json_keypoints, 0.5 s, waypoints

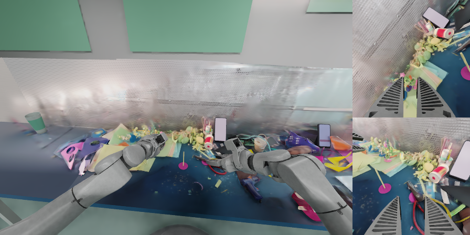R 412 -164 80, 67 38 -64, 50 -87 0, 58. L 491 108 144, 86 -23 -45, -50 -54 -68, 33. Base. Camera -117 25 636, 87 0 -50, 0 -100 0
{"right": {"points": [331.7, -210.3, 156.4, 392.2, -130.2, 79.9, 431.3, -198.0, 79.9]}, "left": {"points": [387.2, 135.4, 198.0, 477.4, 94.0, 125.5, 504.0, 122.8, 161.7]}, "base": [0.0, 0.0, 0.000]}

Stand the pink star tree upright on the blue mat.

{"right": {"points": [332.0, -211.0, 156.4, 391.4, -129.2, 80.3, 431.8, -198.5, 79.6]}, "left": {"points": [415.3, 149.4, 186.8, 516.9, 104.9, 133.3, 531.3, 157.5, 146.0]}, "base": [-0.3, 0.5, 0.000]}
